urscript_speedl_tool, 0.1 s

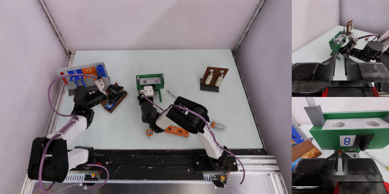R -18 870 553, -8 0 100, 100 1 8, 10. L -124 740 479, 85 0 53, 53 0 -85, 25. Camera 960, -1 86 51, 100 1 0

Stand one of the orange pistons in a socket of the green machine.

speedl(in_tool([-0.035, -0.001, 0.001, 0.00, 0.00, 0.00]), a=5) # right
rq_move(255) # right
speedl(in_tool([0.000, 0.000, 0.000, 0.00, 0.00, 0.00]), a=5) # left
rq_move(181) # left
